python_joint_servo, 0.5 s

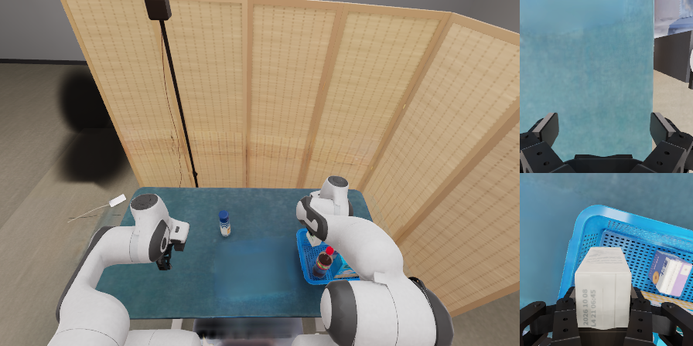R joints -6 -8 2 -138 1 129 -70, 467 -280 226, -2 2 -100, 33 -94 -2, 37. L joints 3 -47 5 -159 4 111 50, 297 292 298, 0 0 -100, -100 0 0, 85. Camera -85 -13 1155, 69 0 -72, 3 -100 3
right.servo_j([-0.104, -0.139, 0.035, -2.409, 0.026, 2.252, -1.215])
right.gripper.move(0.037)
left.servo_j([0.054, -0.822, 0.083, -2.768, 0.063, 1.943, 0.875])
left.gripper.move(0.085)

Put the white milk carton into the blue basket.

right.servo_j([-0.140, 0.030, 0.011, -2.478, 0.004, 2.508, -1.026])
right.gripper.move(0.000)
